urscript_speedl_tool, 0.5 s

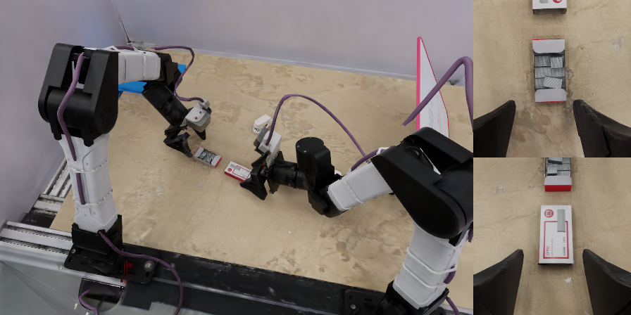R 34 676 390, -83 35 43, 47 2 88, 61. L -108 673 477, 61 71 -35, -50 0 -87, 61. Camera 711, 0 84 54, 100 0 0

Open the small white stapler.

speedl(in_tool([0.049, -0.037, -0.188, -0.25, -0.37, 0.18]), a=5) # right
rq_move(77) # right
speedl(in_tool([0.121, -0.087, -0.063, 0.60, 0.26, -0.34]), a=5) # left
rq_move(79) # left
